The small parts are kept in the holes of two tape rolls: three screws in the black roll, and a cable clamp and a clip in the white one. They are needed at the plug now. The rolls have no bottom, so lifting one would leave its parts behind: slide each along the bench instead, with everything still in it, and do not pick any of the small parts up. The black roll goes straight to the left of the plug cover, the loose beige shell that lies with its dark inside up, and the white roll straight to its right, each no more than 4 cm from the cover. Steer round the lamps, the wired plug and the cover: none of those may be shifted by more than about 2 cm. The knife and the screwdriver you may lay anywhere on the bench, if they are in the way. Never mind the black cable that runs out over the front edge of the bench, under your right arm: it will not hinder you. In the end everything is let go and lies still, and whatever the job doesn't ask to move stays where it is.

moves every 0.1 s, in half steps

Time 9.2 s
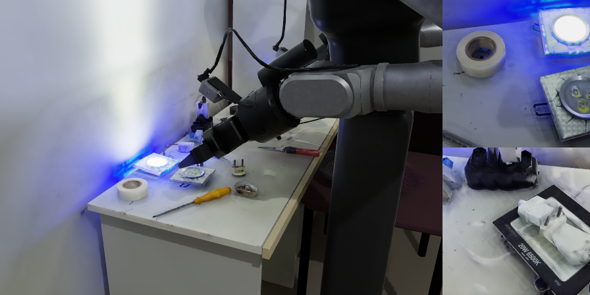C523 R530588541422559520526501597104e644523510 L483585446431555547555498583103e585526381

L499504498499496488500
L499510498497494475500
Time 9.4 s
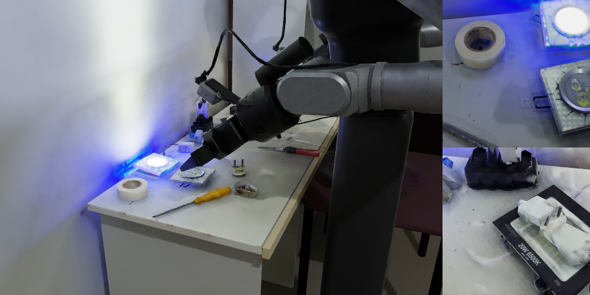C523 R530588541422559520526501597104e644523510 L484587445434561545553495584103e584527381

L494506502500492471492
L493504500499488470492
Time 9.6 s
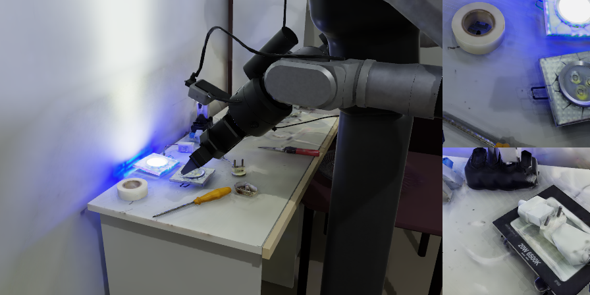C523 R530588541422559520526501597104e644523510 L484588445441569542549490586099e580532382

L493506500496486469491e435546501
L492504503497486471495e423546494
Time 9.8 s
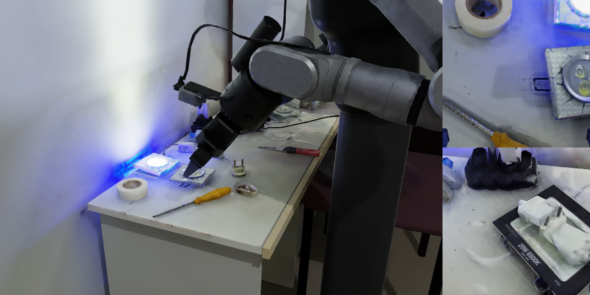C523 R530588541422559520526501597104e644523510 L484589445447576538542485589094e573537383

L495506503495488472493
L497508502495486472495
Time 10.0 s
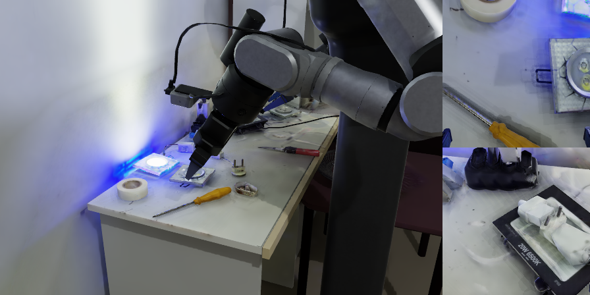C523 R530588541422559520526501597104e644523510 L484590445455582534536483592090e566542385

L497508502495482472492
L498510501495480472494e419528512
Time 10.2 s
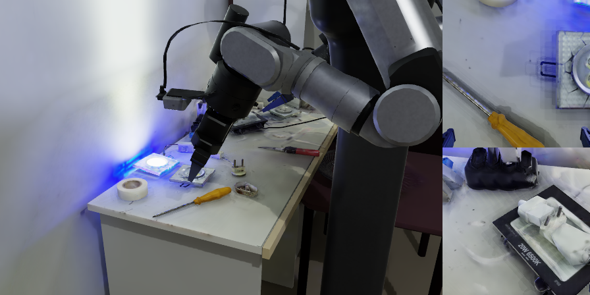C523 R530588541422559520526501597104e644523510 L484592445462588529527480594085e558546388

L499510503495480475492e417520503
L500512500493482476495
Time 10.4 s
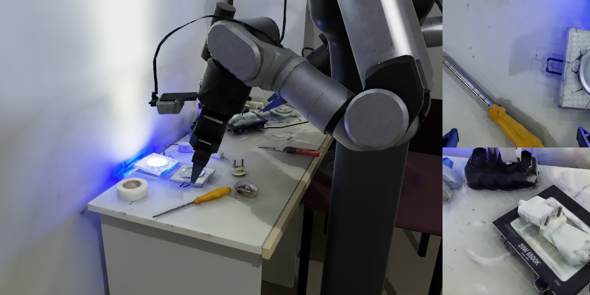C523 R530588541422559520526501597104e644523510 L484593445468592524518481596080e551548389

L506512505493478476493
L505512504491474477494e439512520
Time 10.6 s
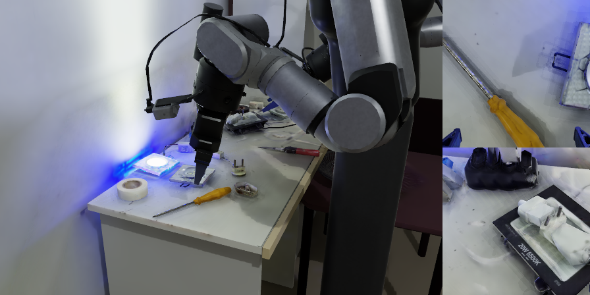C523 R530588541422559520526501597104e644523510 L485594445475595519507482598076e545550392

L509512506491474480492e442504511
L509514503489474483494
